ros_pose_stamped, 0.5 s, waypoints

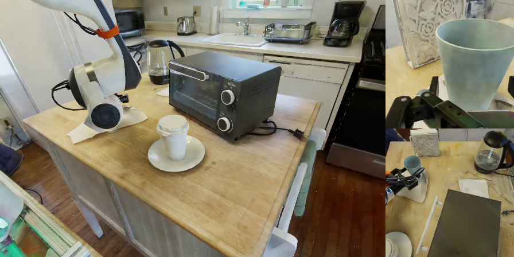R 477 145 77, 56 79 -26, 81 -58 0, 88. Camera 24 -564 413, 70 47 -54, 54 -84 -4
pose: {position: {x: 0.4770, y: 0.1454, z: 0.0771}, orientation: {x: -0.706, y: -0.362, z: -0.542, w: 0.279}}
gripper: {position: 0.0880}

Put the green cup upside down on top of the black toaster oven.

pose: {position: {x: 0.4904, y: 0.1665, z: 0.0686}, orientation: {x: -0.712, y: -0.367, z: -0.530, w: 0.278}}
gripper: {position: 0.0781}
